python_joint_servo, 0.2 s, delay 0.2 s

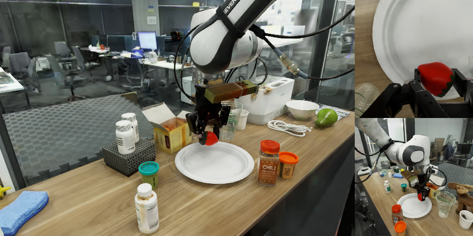R joints -5 32 -2 -105 -2 136 13, 638 -77 62, -2 -2 -100, 33 95 -2, 43. Camera 289 432 376, 63 -68 -37, -74 -67 -4
arm.servo_j([-0.087, 0.552, -0.032, -1.835, -0.029, 2.371, 0.225])
arm.gripper.move(0.043)

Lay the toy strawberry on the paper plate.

arm.servo_j([-0.110, 0.580, -0.017, -1.807, -0.006, 2.382, 0.185])
arm.gripper.move(0.003)
